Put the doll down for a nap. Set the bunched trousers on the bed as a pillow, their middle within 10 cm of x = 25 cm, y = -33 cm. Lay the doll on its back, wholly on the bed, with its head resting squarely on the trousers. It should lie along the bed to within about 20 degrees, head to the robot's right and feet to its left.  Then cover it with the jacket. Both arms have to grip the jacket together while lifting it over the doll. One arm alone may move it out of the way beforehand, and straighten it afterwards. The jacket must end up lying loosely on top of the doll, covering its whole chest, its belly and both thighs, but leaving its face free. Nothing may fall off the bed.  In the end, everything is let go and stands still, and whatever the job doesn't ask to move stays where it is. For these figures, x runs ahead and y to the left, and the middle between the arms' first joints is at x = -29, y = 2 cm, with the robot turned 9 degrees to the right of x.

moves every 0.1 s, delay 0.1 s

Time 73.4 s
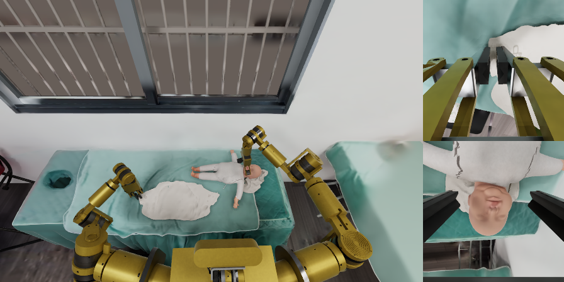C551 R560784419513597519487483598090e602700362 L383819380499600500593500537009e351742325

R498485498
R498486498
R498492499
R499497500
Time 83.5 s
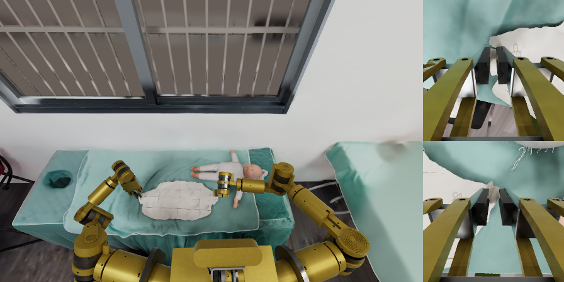C551 R518812385500593537600500502014e585715353 L385811379500600499593500537009e352740327

R503485502 L503487500
R503487503e505498503 L503489501
R503487502e505499503 L503489501
R504487501 L503487500
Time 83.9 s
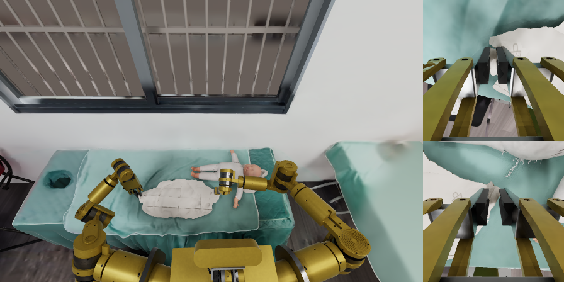C551 R519806386499593537600500503014e587712354 L386806379500600499593501537009e353739329

R504486502 L504487500
R504486502 L504487501
R503488502 L503489501
R503488502 L503489501
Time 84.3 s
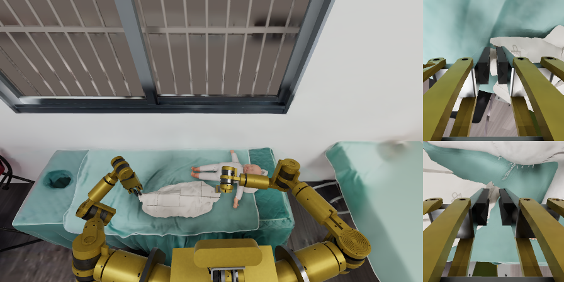C551 R520801386499593537600500503013e588710356 L387802379500600499593501537009e354737331

R503487502 L503488500501499500493
R504486502 L503487500
R504485502 L504488500
R503487502500499500490 L503489501
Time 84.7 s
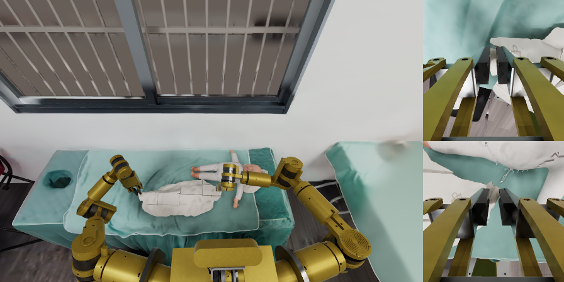C551 R522795386499593537600500503013e589707357 L389797379499600500593500538009e355736333

R503487502 L503488501
R504486502 L503487500
R504485502 L504487500
R504485502 L504487501
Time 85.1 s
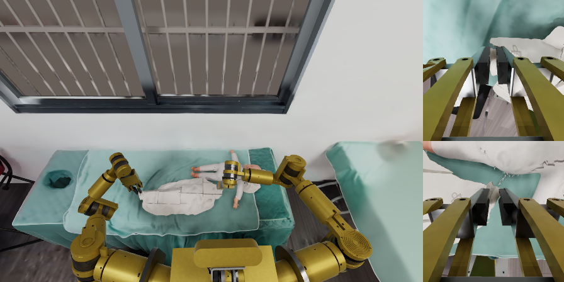C551 R523790387499593537600500504013e591704358 L390792378500600500592500538009e356734335

R503488502 L503489501500499500493
R502488502 L503490500
R503487501 L503488500e498489504
R504485502 L503487501e497487505
